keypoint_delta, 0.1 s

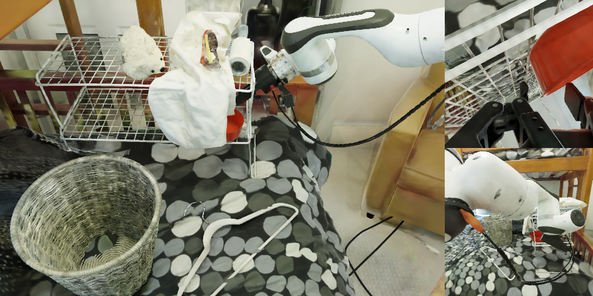R 11 590 907, -81 55 -20, -7 -43 -90, 43. Camera 807, 0 64 77, 100 0 0

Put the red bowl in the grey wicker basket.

R499502502499485466504519538
